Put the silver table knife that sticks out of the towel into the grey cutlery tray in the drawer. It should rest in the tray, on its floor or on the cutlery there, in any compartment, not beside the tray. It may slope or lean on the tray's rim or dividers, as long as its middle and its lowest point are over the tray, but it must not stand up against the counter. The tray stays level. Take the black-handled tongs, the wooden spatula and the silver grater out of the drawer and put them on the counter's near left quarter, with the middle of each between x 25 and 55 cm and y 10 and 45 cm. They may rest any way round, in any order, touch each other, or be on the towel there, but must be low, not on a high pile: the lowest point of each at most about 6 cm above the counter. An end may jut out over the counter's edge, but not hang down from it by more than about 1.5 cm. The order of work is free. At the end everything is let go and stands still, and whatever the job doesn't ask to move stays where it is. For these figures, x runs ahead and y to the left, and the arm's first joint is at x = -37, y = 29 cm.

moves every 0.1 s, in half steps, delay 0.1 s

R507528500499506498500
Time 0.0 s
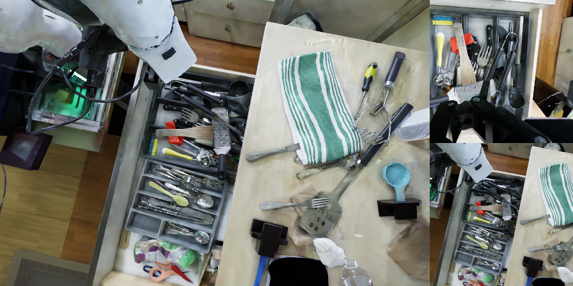C585 R473638308494599514515487598087e367555345

R512556499496512495500
R519582499497518492500
R519596499496522491500
R519600499496524491500
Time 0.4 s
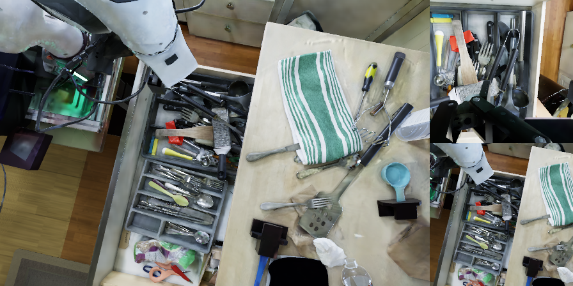C585 R475647307497599512520488597087e369555345

R519598499497526490500
R520596500499526488500
R522596499499526488500
R516570498498520491500
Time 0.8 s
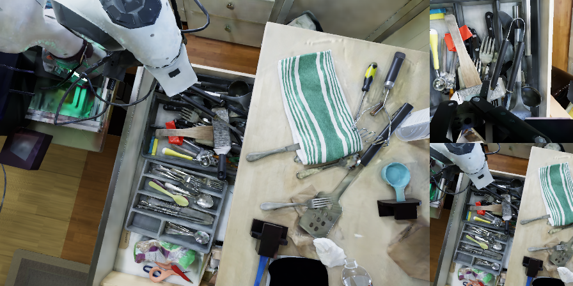C585 R478662307503599510530489595087e372554344

R515570497500520493500
R519574496500522490500
R522586496499524488500
R515570497500520493500
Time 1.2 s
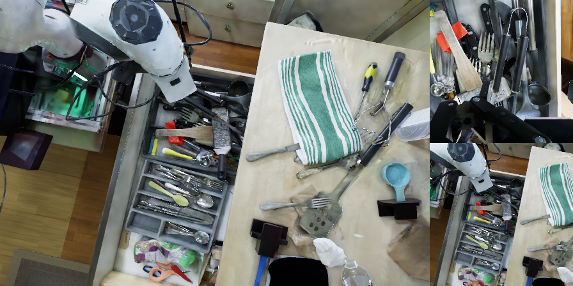C585 R480673307508599509537488592087e377553343

R515574497500520493500
R520576497500522490500
R523586498500524490500
R518570501500518493500
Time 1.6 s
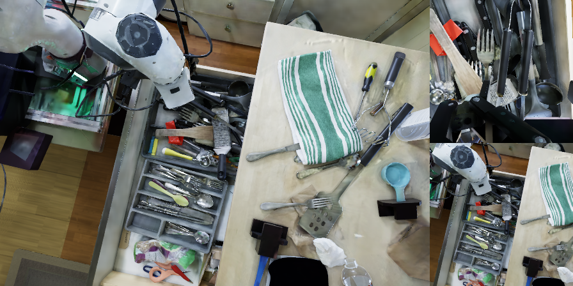C585 R482684307513599508545487588087e385553341

R518572501501516494500
R520566500500516493500
R520564500500516493500
R515560497501512494500
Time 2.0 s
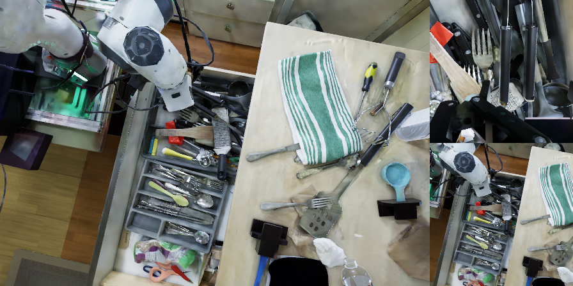C585 R485694307517598507552485584087e395553339

R511546495499508496500
R510538490
R510530490
R511524492
